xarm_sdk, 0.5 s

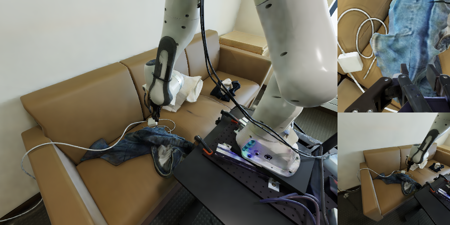R 470 116 258, 0 0 -100, -59 81 0, 34. Camera 3 495 876, 51 -51 -69, -71 -70 0
arm.set_servo_cartesian([470.0, 115.6, 257.7, -179.7, 0.1, -144.2])
arm.set_gripper_position(323)

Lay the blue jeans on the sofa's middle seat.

arm.set_servo_cartesian([458.6, 117.8, 210.9, -179.7, 0.0, -144.8])
arm.set_gripper_position(322)
